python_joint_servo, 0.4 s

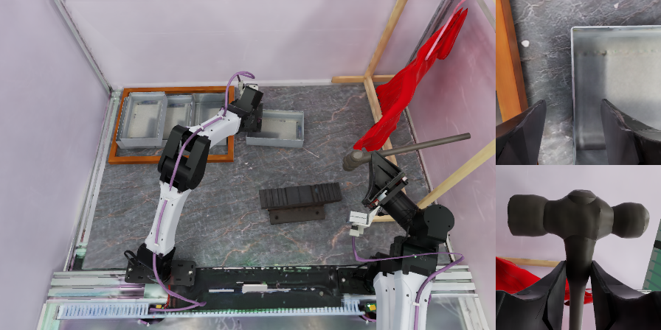R joints -14 16 21 6 -55 -97, 224 -235 329, 74 67 10, -26 14 96, 25. L joints -27 134 103 -21 -15 -19, 520 80 34, 64 -3 -77, -5 -100 0, 54. Camera -165 30 998, 48 4 -88, 5 -100 -2
right.servo_j([-0.247, 0.285, 0.374, 0.107, -0.968, -1.694])
right.gripper.move(0.025)
left.servo_j([-0.467, 2.347, 1.798, -0.369, -0.268, -0.328])
left.gripper.move(0.054)

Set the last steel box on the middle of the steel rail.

right.servo_j([-0.248, 0.283, 0.377, 0.115, -0.967, -1.692])
right.gripper.move(0.000)
left.servo_j([-0.468, 2.351, 1.806, -0.378, -0.269, -0.329])
left.gripper.move(0.000)
